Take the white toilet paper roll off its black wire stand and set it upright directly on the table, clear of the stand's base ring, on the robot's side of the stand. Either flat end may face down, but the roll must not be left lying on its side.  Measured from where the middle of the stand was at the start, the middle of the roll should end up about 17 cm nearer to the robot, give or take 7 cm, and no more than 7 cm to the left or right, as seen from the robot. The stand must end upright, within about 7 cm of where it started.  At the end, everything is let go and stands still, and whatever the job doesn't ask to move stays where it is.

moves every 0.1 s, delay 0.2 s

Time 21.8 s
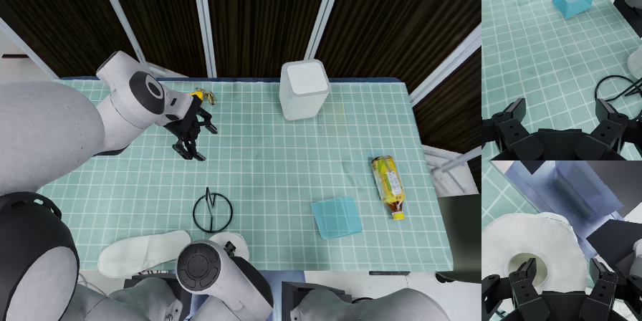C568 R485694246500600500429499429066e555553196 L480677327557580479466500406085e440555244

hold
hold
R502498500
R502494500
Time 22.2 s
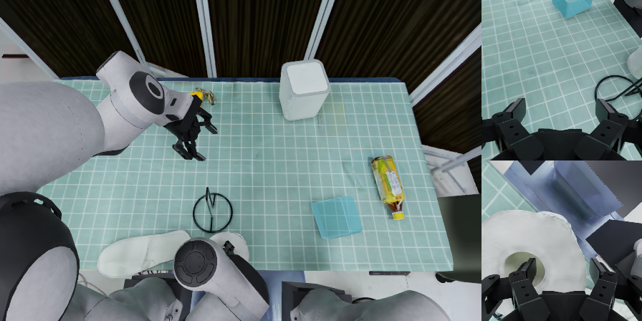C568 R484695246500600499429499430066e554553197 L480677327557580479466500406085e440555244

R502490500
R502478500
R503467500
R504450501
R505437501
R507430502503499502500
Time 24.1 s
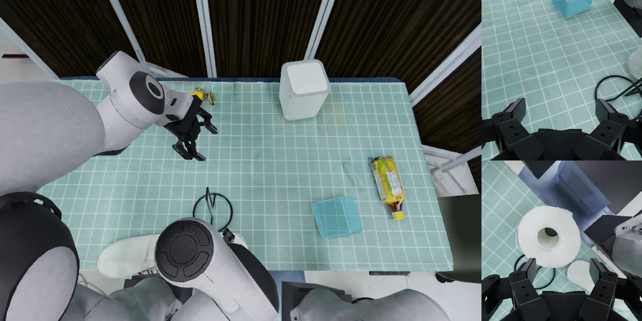C568 R485665249500600499428499430066e570560176 L480677327557580479466500406085e440555244

R503496498
R502500499
R502503500
R502504501
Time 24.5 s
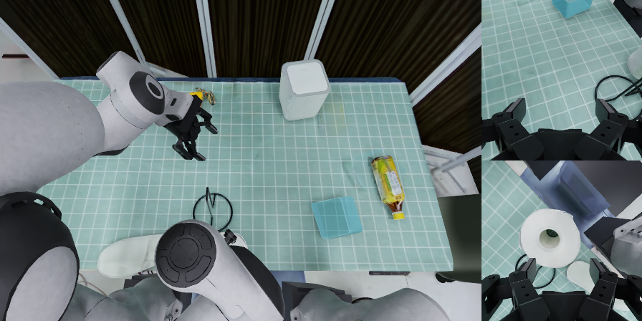C568 R486662249499600500429500429066e572561174 L480677327557580479466500406085e440555244

R501504501
R500502501
R498501501
R498500501
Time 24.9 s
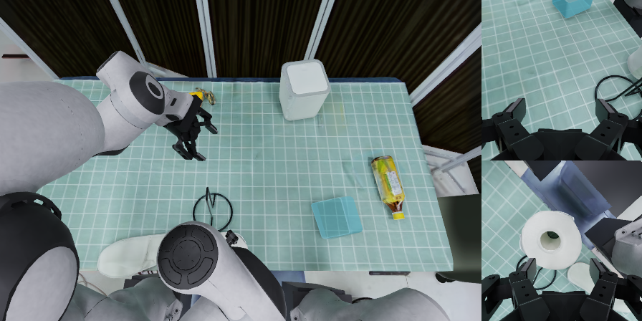C568 R487663248500600500429500429066e573561174 L480677327557580479466500406085e440555244

R498500501
R498500501
R498500501
R498500501
R498500501
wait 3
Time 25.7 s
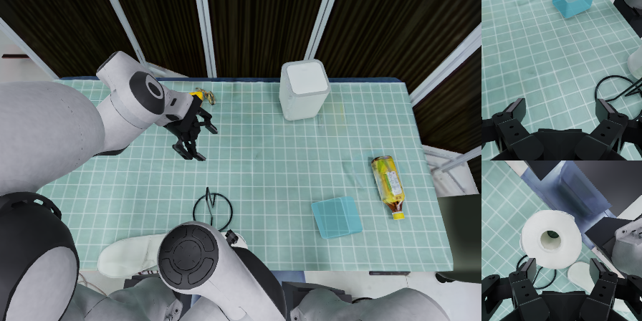C568 R486663249500600501429500429066e573561174 L480677327557580479466500406085e440555244

hold
hold
hold
hold
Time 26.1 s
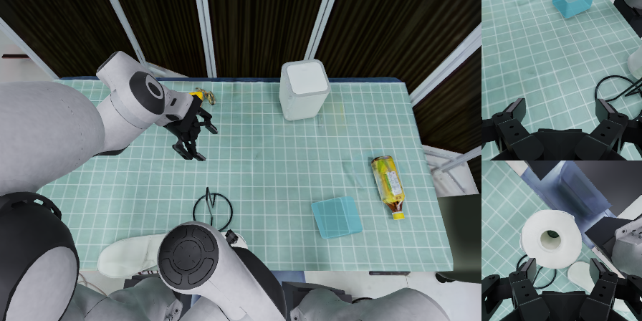C568 R486663249500600501429500429066e573561174 L480677327557580479466500406085e440555244

hold
hold
hold
hold
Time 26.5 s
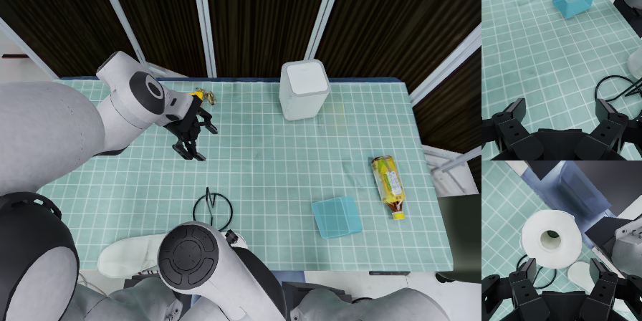C568 R486663249500600501429500429066e573561174 L480677327557580479466500406085e440555244

done
